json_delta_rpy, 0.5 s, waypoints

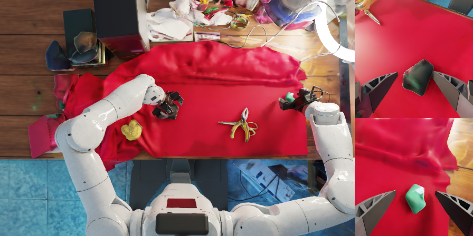R 436 -521 25, 43 12 -89, 27 -96 0, 89. L 375 40 30, -25 -38 -89, -64 75 -14, 90. Camera 302 5 1123, 3 1 -100, 1 -100 -1

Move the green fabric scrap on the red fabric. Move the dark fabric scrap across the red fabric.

{"right": {"position": {"x": 0.0, "y": -0.1, "z": 0.1}, "rotation": {"roll": 0.1, "pitch": 0.0, "yaw": 0.0}, "grip": 0.55}, "left": {"position": {"x": 0.7, "y": 1.8, "z": -4.0}, "rotation": {"roll": 0.5, "pitch": -0.5, "yaw": 0.3}, "grip": 0.55}}
